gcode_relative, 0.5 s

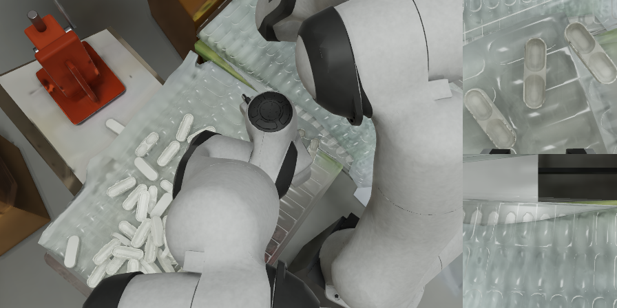R 359 -555 158, -1 0 -100, 99 -10 -1, 31. L 272 -293 151, -2 -16 -99, -95 32 -4, 32. Camera 154 11 1088, 19 -24 -95, -79 -61 0

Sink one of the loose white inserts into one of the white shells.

T1 G91 G1 X-0.1 Y-0.1 Z-0.7 A0.0 B0.0 C0.0 S33.3
T2 G91 G1 X-1.5 Y-5.2 Z-7.8 A-0.2 B0.1 C-1.5 S32.7
